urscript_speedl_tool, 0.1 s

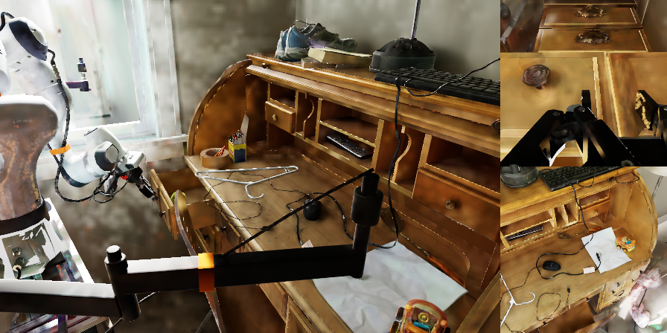R -376 652 1155, 45 87 21, -42 1 91, 50. Camera 751, 0 41 91, 100 0 0

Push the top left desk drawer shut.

speedl(in_tool([-0.043, 0.003, 0.040, -0.01, -0.04, -0.01]), a=5)
rq_move(112)
